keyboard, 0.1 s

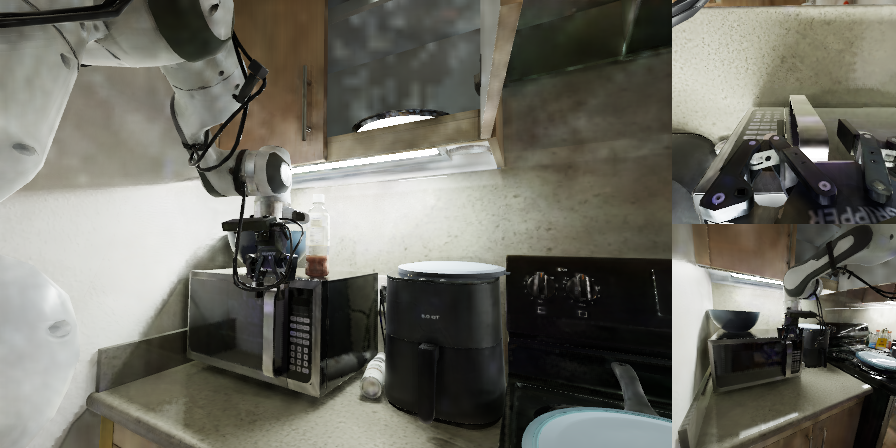R -153 116 767, 0 100 -2, -86 1 51, 61. Camera 359, 0 -7 100, 100 -1 0

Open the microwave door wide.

> x40
